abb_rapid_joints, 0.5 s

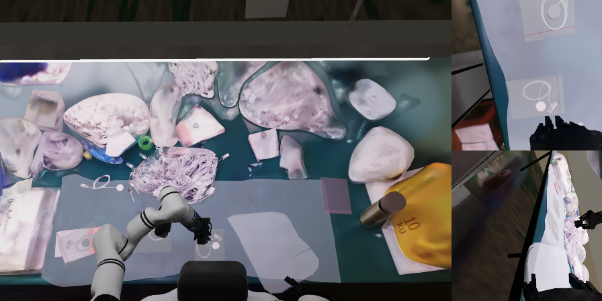R joints -25 62 -160 -74 -162 61 103, 93 -264 71, 59 63 -51, 48 23 85, 63. L joints -53 -111 106 90 122 103 -327, 258 22 111, -11 -26 -96, 99 -10 -8, 13. Camera 24 -42 1283, 44 0 -90, -1 -100 0
T_ROB_R: MoveAbsJ [-25.0,62.4,-160.3,-74.4,-161.9,60.7,102.6], vmax, fine, tool0;
T_ROB_R: g_MoveTo 63.4;
T_ROB_L: MoveAbsJ [-52.6,-110.9,106.4,90.3,121.6,103.5,-327.1], vmax, fine, tool0;
T_ROB_L: g_MoveTo 13.4;

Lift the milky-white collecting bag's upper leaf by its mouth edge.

T_ROB_R: g_MoveTo 64.2;
T_ROB_L: MoveAbsJ [-56.9,-115.8,109.0,85.6,119.4,97.3,-325.4], vmax, fine, tool0;
T_ROB_L: g_MoveTo 12.9;
